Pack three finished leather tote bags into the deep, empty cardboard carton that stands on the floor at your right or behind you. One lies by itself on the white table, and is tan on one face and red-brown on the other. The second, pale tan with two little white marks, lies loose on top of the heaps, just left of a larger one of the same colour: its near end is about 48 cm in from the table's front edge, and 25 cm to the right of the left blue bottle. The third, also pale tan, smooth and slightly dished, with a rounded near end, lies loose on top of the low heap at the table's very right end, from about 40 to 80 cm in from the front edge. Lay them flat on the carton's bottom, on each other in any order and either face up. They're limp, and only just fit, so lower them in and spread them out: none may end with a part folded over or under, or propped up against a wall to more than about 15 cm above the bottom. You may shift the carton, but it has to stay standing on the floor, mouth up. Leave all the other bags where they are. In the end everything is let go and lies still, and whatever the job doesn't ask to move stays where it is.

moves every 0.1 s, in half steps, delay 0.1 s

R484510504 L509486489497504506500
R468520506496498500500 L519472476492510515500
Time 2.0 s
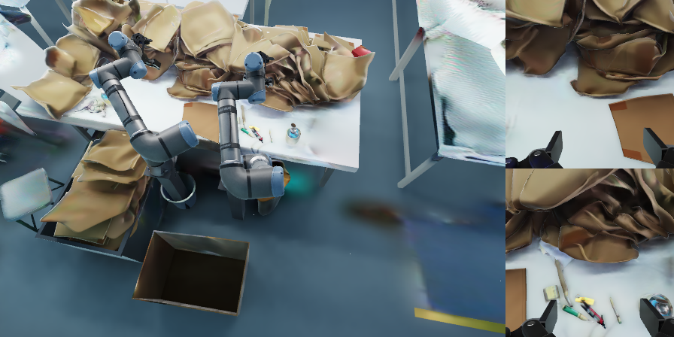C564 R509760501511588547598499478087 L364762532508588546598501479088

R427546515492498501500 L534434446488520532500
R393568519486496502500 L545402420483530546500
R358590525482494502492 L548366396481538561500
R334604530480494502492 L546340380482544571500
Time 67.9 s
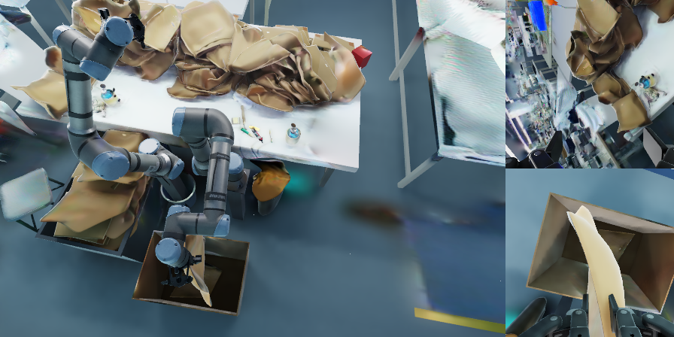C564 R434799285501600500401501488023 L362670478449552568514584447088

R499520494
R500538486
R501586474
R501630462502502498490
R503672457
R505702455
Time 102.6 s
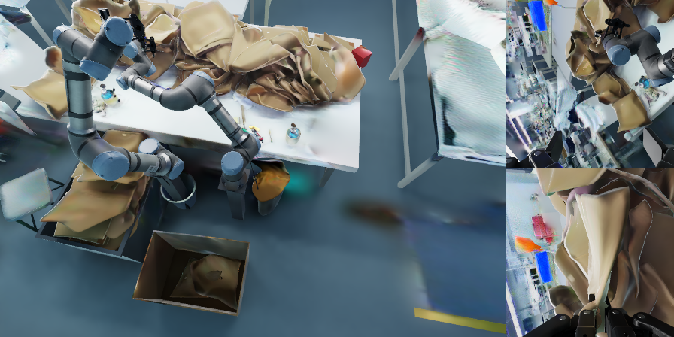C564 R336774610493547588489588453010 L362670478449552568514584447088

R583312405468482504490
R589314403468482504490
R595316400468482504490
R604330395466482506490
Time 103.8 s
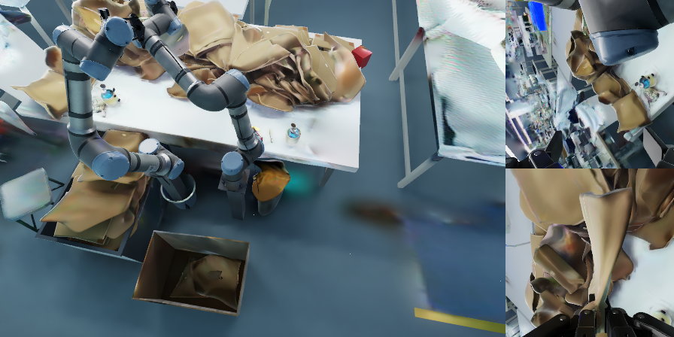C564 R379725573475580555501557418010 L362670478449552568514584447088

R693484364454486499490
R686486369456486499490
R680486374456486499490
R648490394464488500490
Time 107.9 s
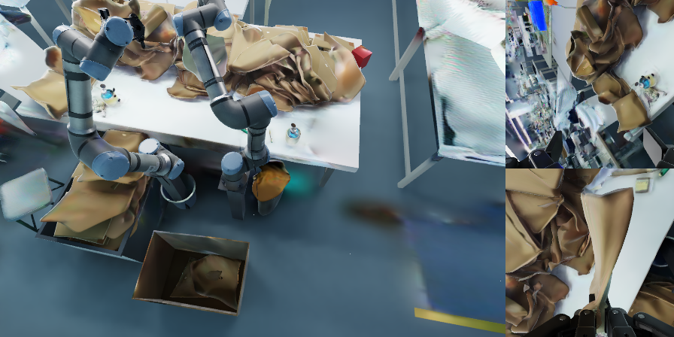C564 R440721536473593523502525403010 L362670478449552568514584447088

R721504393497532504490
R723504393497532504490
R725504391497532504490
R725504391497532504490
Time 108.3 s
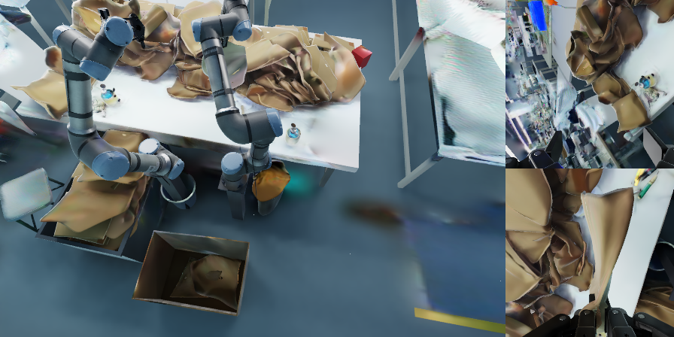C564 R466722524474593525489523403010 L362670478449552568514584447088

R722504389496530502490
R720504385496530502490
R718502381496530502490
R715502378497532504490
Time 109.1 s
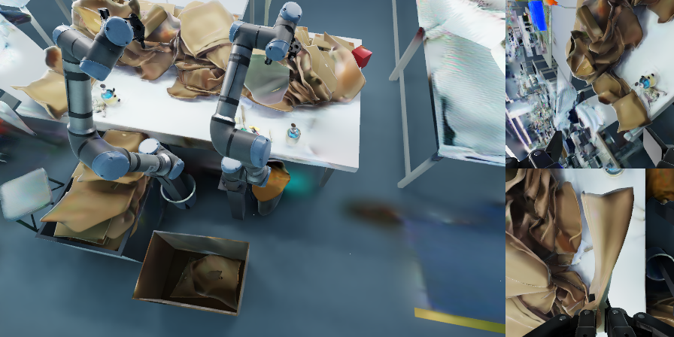C564 R519722496479593529464520409010 L362670478449552568514584447088

R678502336497532504490
R668502325497532504490
R655506314497530504490
R642508306497530504490
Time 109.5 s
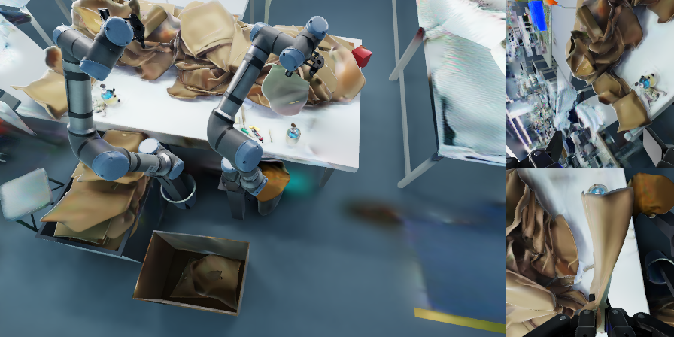C564 R542723477481594530452518414010 L362670478449552568514584447088

R625512296497530504490
R612516287497532504490
R593522280497532504490
R578528273496532502490
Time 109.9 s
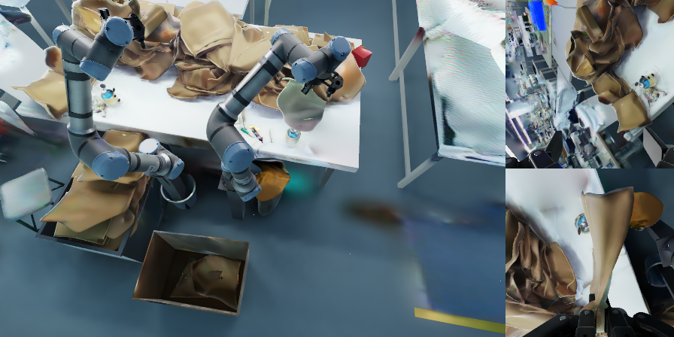C564 R558724454483594530441515421010 L362670478449552568514584447088

R557536270496532502490
R543542265496530502490
R522548264497530504490
R506554264497530504490
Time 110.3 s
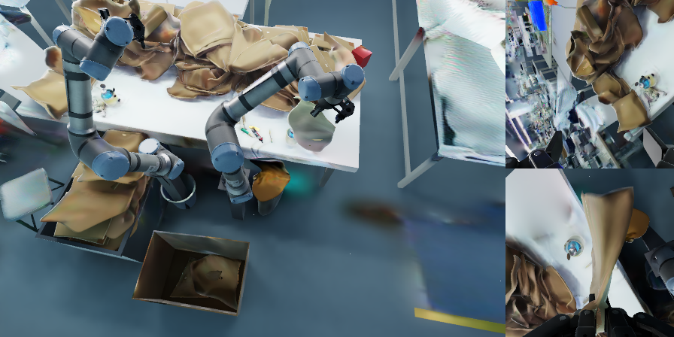C564 R566728426487594531431514429010 L362670478449552568514584447088

R486558264497530504490
R470562266497530504490
R453564270497530504490
R437568274497530504490
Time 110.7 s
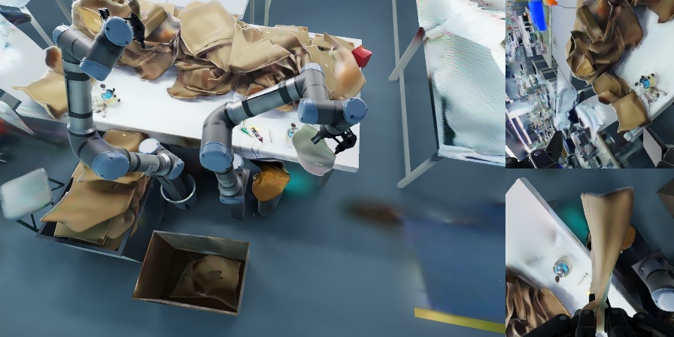C564 R566734398489594531423511438010 L362670478449552568514584447088

R420568282497532504490
R406568288497532504490
R387568296496532502490
R374568304496530502490
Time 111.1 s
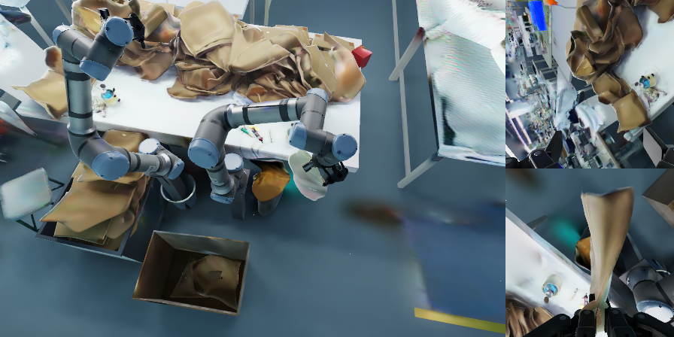C564 R558742371491595531415509448010 L362670478449552568514584447088

R359568313496530502490
R346568323496530502490
R333568335497530504490
R323568346497530504490
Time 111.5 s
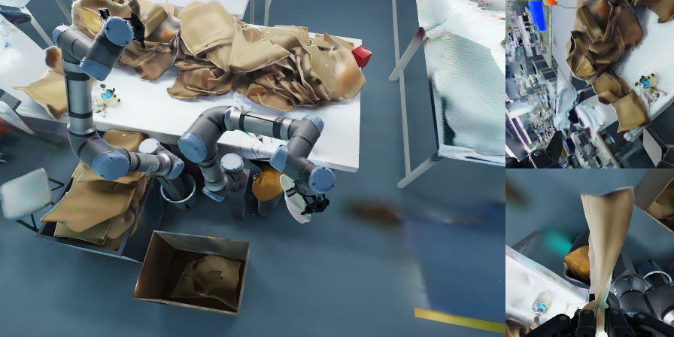C564 R542750348494595530409507459010 L362670478449552568514584447088

R312568357497530504490
R305568366496530502490
R298568375496530502490
R293568382496530502490
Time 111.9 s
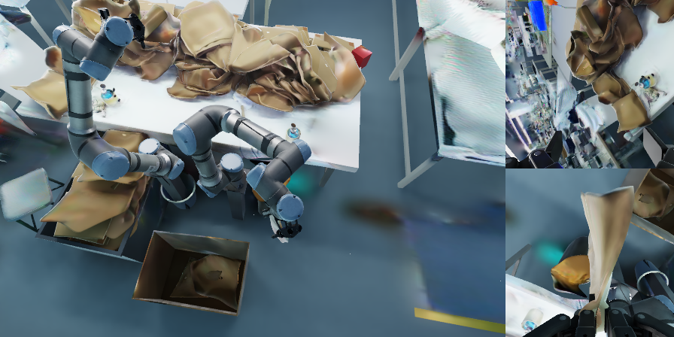C564 R521758330496595529404505471010 L362670478449552568514584447088

R287568388496530502490
R286570393497530504490
R282570397497530504490
R281570399497530504490
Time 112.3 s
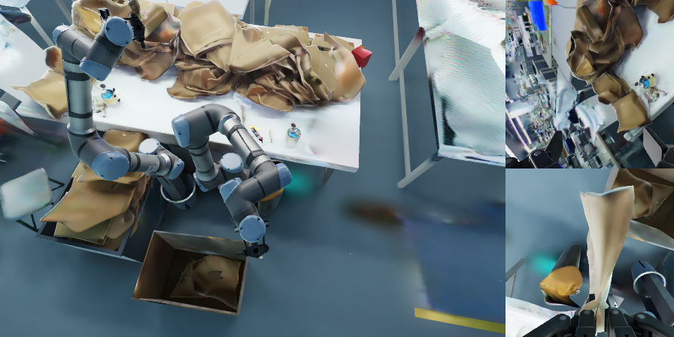C564 R496766316499596528402504483010 L362670478449552568514584447088

R281570401497530504490
R279570403497530504490
R279570403496530502490
R279568403496530502490
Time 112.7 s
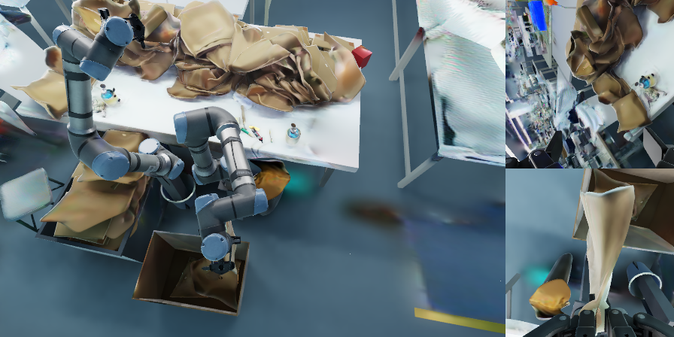C564 R470775304501596527400502495010 L362670478449552568514584447088

R287564406496530502490
R294562412496528502490
R328552426496524502490
R360542440496520502490
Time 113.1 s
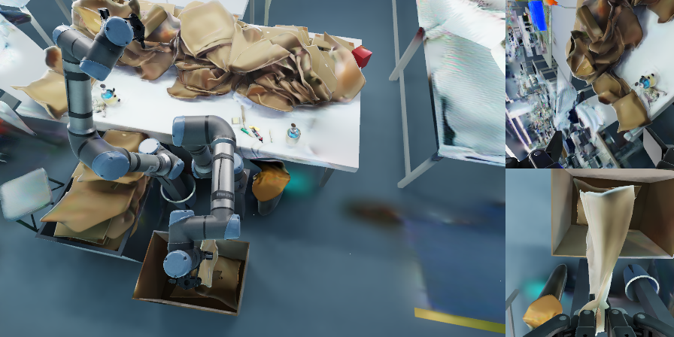C564 R445783292503597525400501508010 L362670478449552568514584447088

R407528461498512502490
R443516477498508502490
R468508488
R483504494
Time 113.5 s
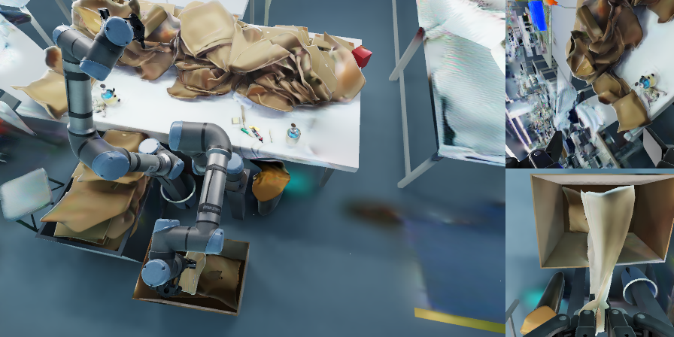C564 R432787286504597524401500514010 L362670478449552568514584447088

R492502497
R496500498
hold
hold
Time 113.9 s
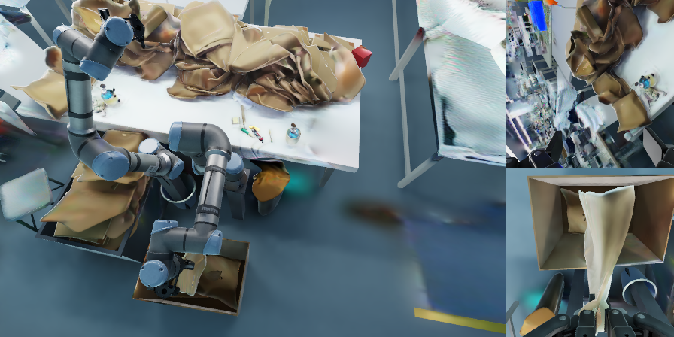C564 R430787286503597524401500515010 L362670478449552568514584447088

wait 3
R501520494
R502538486
R502586470
R503630457502500498490
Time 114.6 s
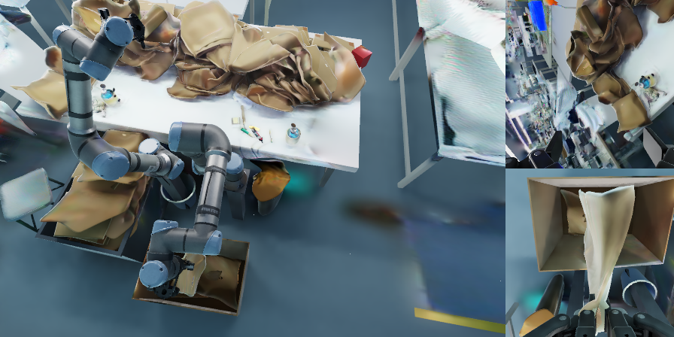C564 R430788285503597523401500515010 L362670478449552568514584447088

R506670449
R508700447502500496490
R510720450
R511730458
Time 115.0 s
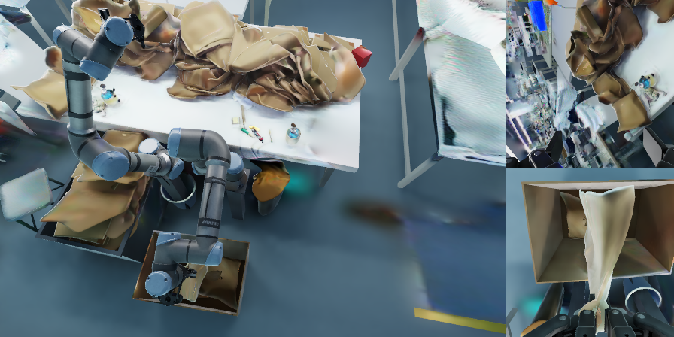C564 R430807279504597524401500515010 L362670478449552568514584447088

R513738470500500496490
R514740482
R516742496500502496490
R517742510
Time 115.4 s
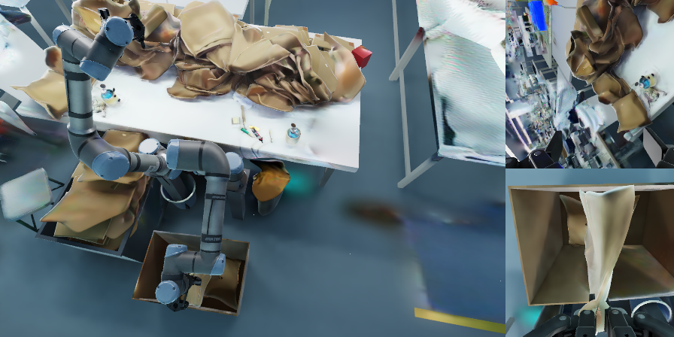C564 R431834274505597523401502515010 L362670478449552568514584447088

R519740522501502494490
R522738532
R528736535501500494490
R535734536499500492490
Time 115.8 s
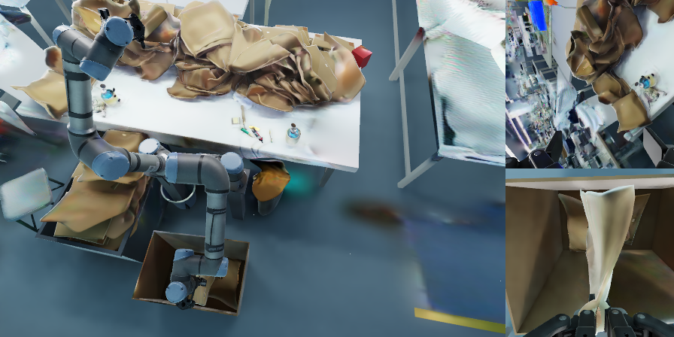C564 R433863276507597523401504516010 L362670478449552568514584447088

R544732531499502492490
R551730526499502490490
R562730517499502488490
R569730508498502486490
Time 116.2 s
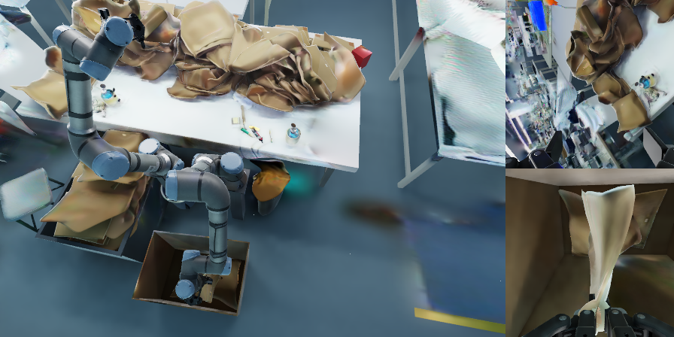C564 R438891279510597523402507516010 L362670478449552568514584447088

R571728508498504486490
R570728510498504484490
R542710513498504486490
R514694516498504486490
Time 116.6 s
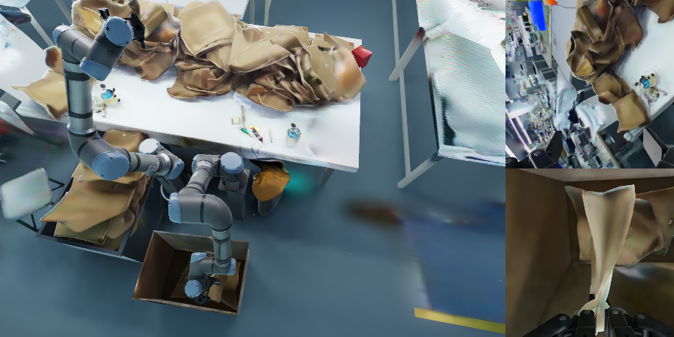C564 R445919279516596522402513518010 L362670478449552568514584447088

R470672520499502488490
R432654520499502488490
R400636522499502488490
R378624523499502490490
